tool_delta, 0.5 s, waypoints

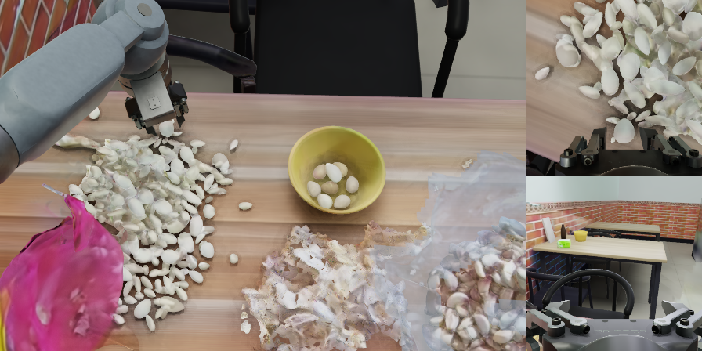R 412 636 265, -15 24 96, 99 -2 16, 103. L -161 929 581, 2 99 16, -94 7 -34, 40. Camera 945, 0 88 47, 100 0 0

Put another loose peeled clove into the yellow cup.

L500501501500500500476
